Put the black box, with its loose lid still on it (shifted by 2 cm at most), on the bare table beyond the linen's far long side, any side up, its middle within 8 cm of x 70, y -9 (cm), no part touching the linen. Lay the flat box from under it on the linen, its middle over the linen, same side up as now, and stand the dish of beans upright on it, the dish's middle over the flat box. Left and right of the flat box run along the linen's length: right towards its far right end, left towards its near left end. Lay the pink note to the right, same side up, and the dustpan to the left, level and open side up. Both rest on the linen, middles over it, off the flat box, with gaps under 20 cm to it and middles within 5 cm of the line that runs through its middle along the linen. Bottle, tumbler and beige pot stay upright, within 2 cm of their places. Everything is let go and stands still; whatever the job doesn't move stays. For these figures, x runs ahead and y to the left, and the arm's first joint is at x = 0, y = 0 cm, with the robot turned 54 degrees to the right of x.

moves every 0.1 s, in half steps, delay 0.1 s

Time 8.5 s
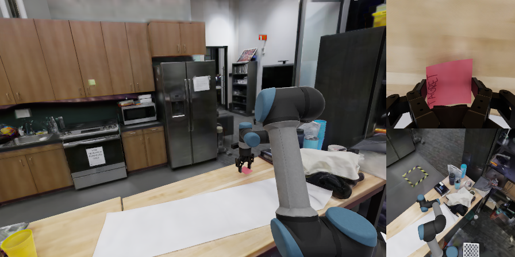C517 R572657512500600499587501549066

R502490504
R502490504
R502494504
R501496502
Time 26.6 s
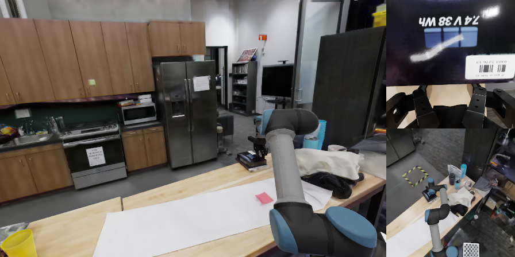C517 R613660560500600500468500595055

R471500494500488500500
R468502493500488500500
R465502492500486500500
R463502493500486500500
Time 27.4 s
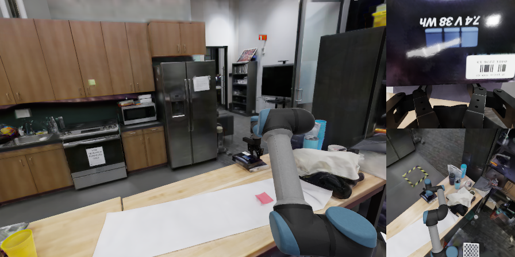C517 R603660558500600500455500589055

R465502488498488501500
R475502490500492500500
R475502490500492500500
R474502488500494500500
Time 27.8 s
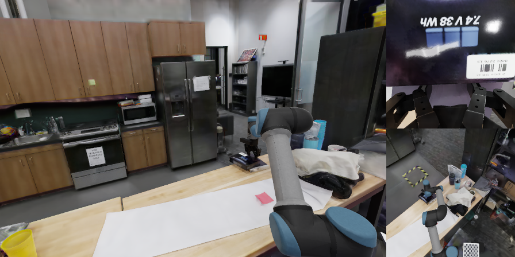C517 R598660557500600500450500587055

R466502485500492500500
R465502483500492500500
R476502487500494500500
R478502486498494501500
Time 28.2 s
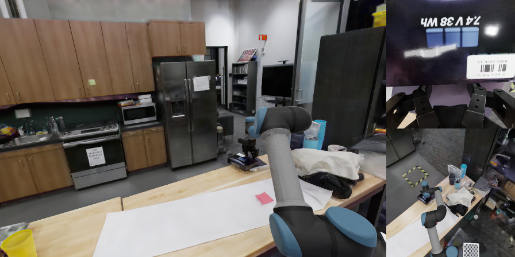C517 R593660555500600500446500584055

R475504485
R469504482498494501500
R466504481500494500500
R478502486
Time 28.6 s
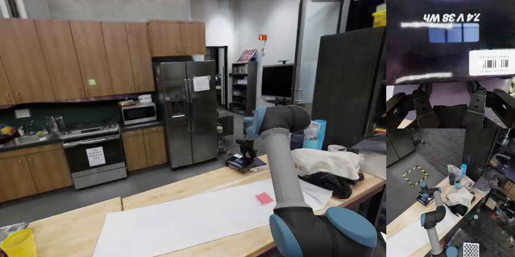C517 R589660553500600500444500583055

R478502486500496500500
R477504484
R470504479500496500500
R470504479500496500500
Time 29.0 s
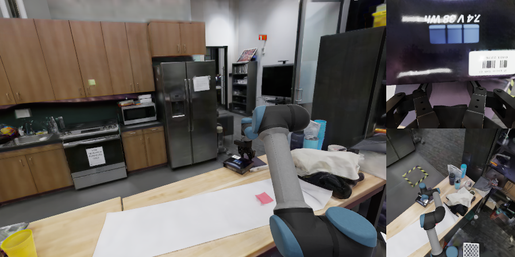C517 R584660550500600500442500581055

R480502485
R480502485
R478502482
R471502476
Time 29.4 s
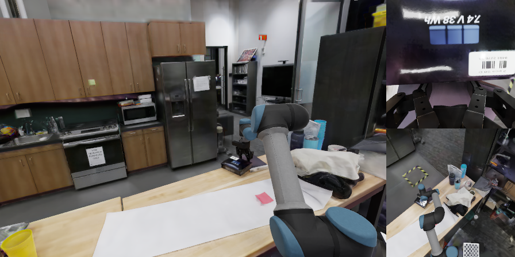C517 R581661548500600500441499580055

R472502478497498499500
R480502485
R481506485
R478506482
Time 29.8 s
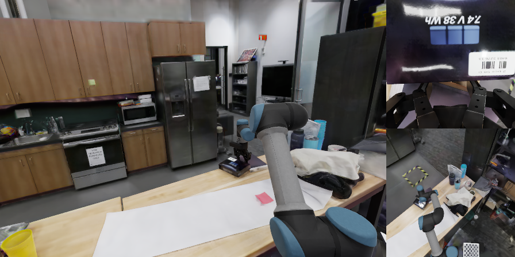C517 R576661545500600500440500580055

R473508475
R471508476
R481506483
R481508483500502500500
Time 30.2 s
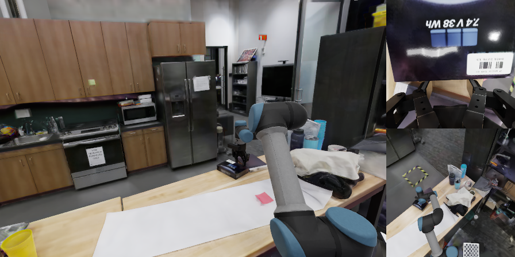C517 R572662542500600500440500580055

R480510481500504500500
R473512477
R473512477500504500500
R480510481
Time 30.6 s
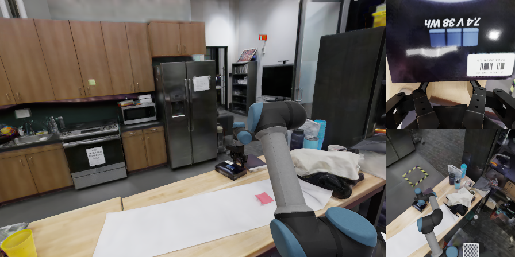C517 R569663539500600500441500581055

R479506479500504500500
R476504478498504501500
R472502474498506501500
R473504475
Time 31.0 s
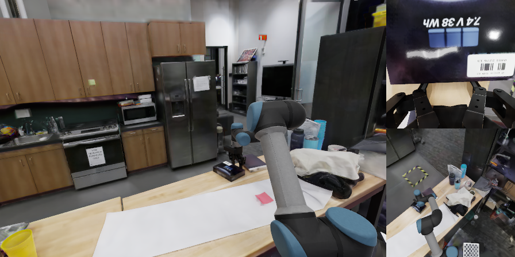C517 R565664536500600500443500582055

R480502481500504500500
R480504481500504500500
R479502479500508500500
R474502475498508501500
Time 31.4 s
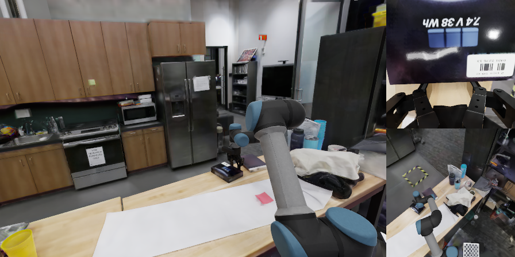C517 R561664533500600500446500584055

R473502475498508501500
R481502483
R480504481500506500500
R479502479500508500500
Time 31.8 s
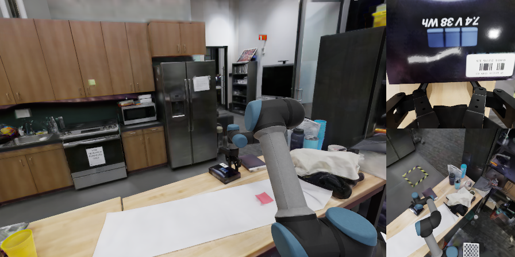C517 R557664529500600500449500586055

R472502474500512500500
R473502475500510500500
R482502482500508500500
R482502482500508500500
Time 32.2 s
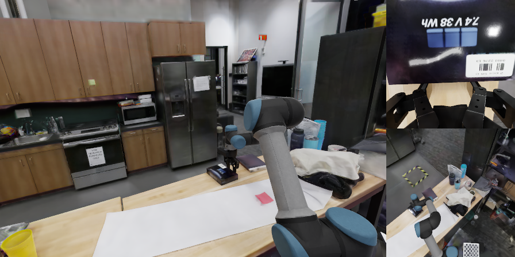C517 R553664526500600500455500589055

R480502481498510501500
R473502475498512501500
R473502475498512501500
R480502481499508498500
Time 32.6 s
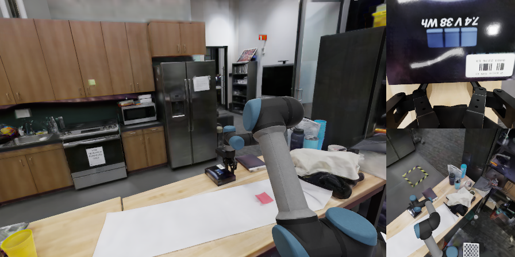C517 R550664523500600500461500592055

R491500491
R502498499
R507486501
R508476503
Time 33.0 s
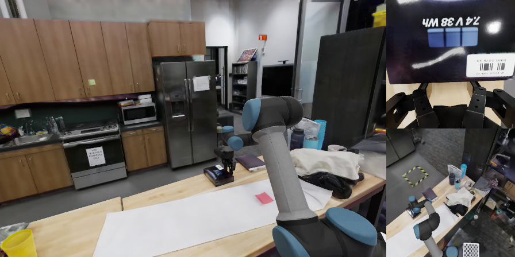C517 R548663521500600500463500593055

R510468502
R509468505
R511466504
R512466506
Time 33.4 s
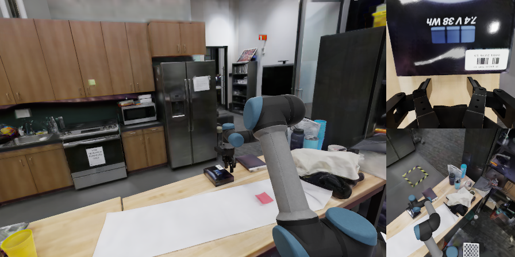C517 R549658521500600499463501593055

R508476503
R509478505
R509474505
R512466506
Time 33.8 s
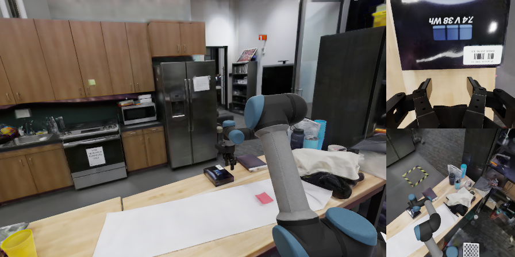C517 R550654522500600499463501593055

R511466504
R512466506
R512466506
R509476505
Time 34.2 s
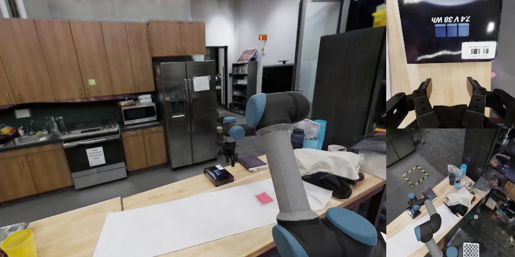C517 R551648522500600499463501593055

R505490502
R504498503
R504498503
R504498503
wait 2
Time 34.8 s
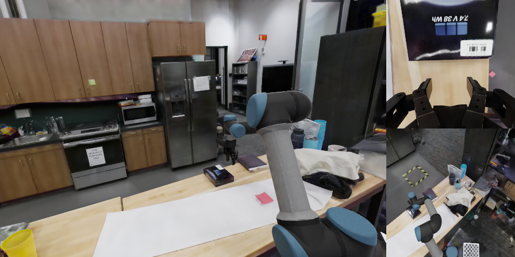C517 R552646523500600500463501593055

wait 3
R504502503500498500500
R508508512501490493500
R516516528501480484500
R524524544499466476500
R528530558498456468500
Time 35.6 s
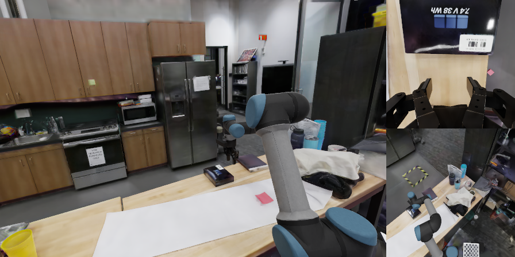C517 R554647526506600501456502590055

R531532565495448462500
R531534574492442455500
R533532577488438452500
R528530580484434448500
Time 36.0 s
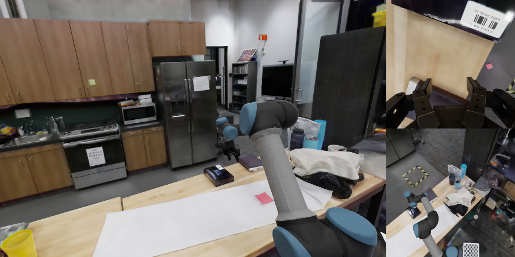C517 R561651539530595504432519571055

R525526579480434445500
R518522578477436442500
R512518572473440444500
R504514567471444445500
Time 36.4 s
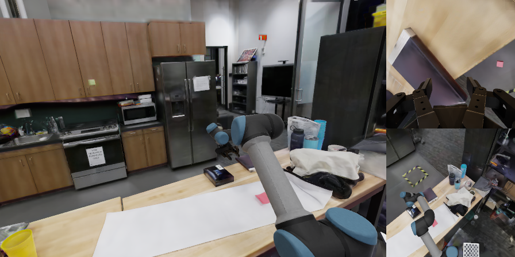C517 R566654554558581511422551535055

R497510559470450448500
R491508551471458450500
R489506541474466455500
R486506531477472462500
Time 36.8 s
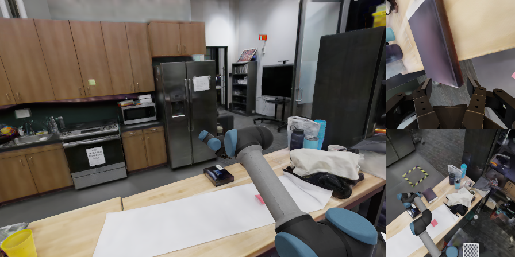C517 R566654565577561519437578502055

R488506521482478473500
R489508510488486484500
R493510503494494492500
R493510499
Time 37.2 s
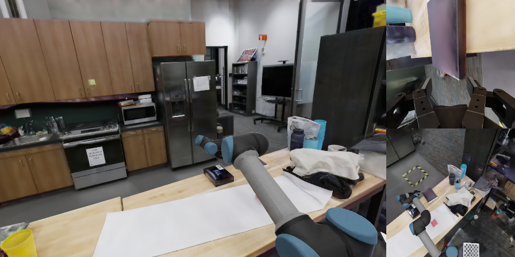C517 R565653569583551523451586487055

R495510498
R495510498
R495510498
R496508497
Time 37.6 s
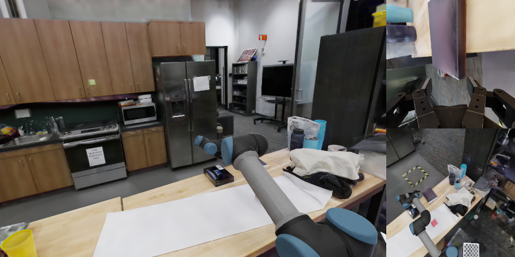C517 R565654569584550523452587487055

R499506498
hold
hold
hold
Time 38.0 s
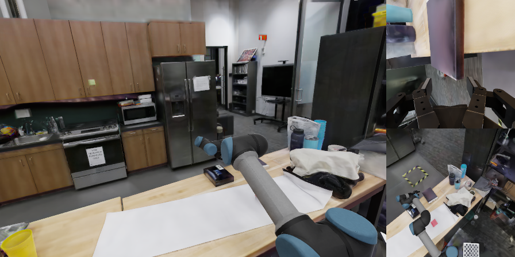C517 R565654568584550523452587486055

hold
R506510499500500500511
R513520500500500500511
R520526499500502500511
R522528500
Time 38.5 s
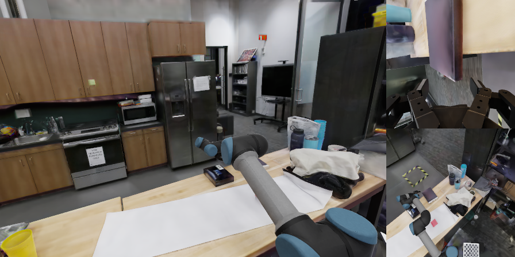C517 R566656568583550523452587487065

R525528501
R525530501
R520520499
R521518501
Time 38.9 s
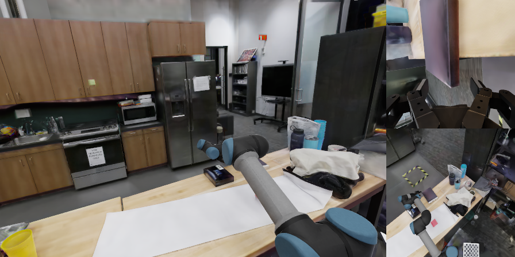C517 R569661569584550523452587487066

R525516506
R530516508
R529514506
R527514505
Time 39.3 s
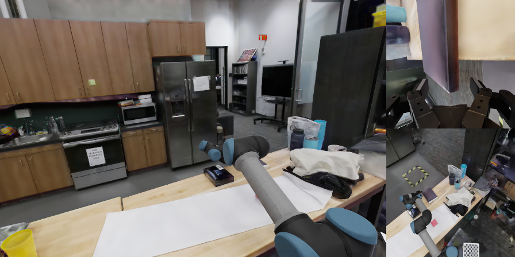C517 R572663569584550523452587487066

R524514504
R520512504
R517510503
R517510503
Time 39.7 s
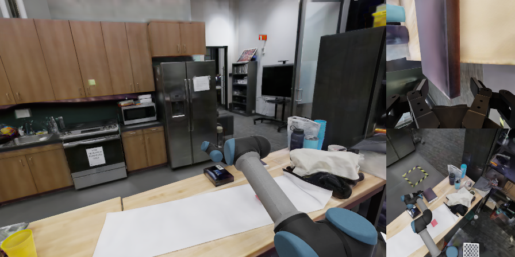C517 R576665570584550523452587487066

R512506501
R509504500
R504502500500500500460
R504502500500500500460
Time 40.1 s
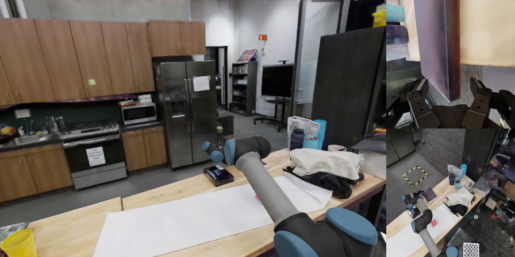C517 R577666571584550523452587487065

R504502500500500500460
R504502500498500501460
R504500498500500500465
R502500499500500500470
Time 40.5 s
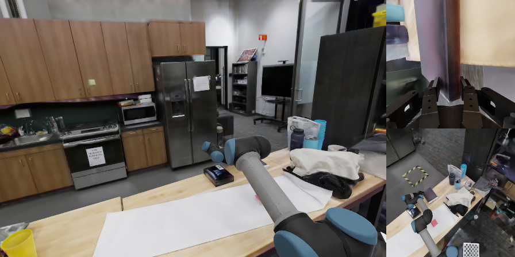C517 R577666571584550523452587487029

R502500499500500500471
R501500502498500501472
hold
hold
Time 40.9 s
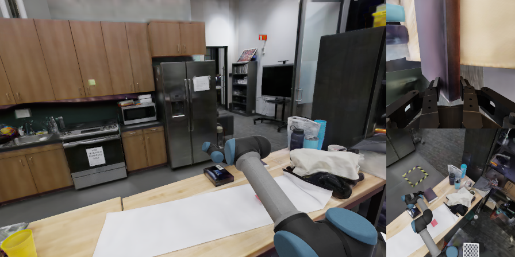C517 R577666571584550523452587487028

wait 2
R502490499
R503478501
R504466500
R505462502
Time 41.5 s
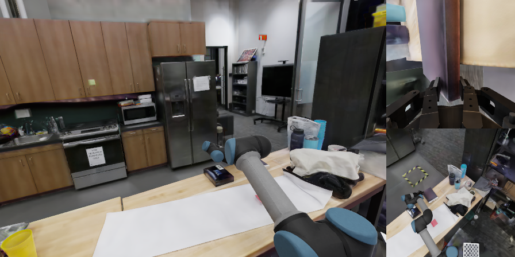C517 R577664570584550522452587486027

R503468501502500499474
R501480502502500499476
R498490501501500502476
R498492501501500502477
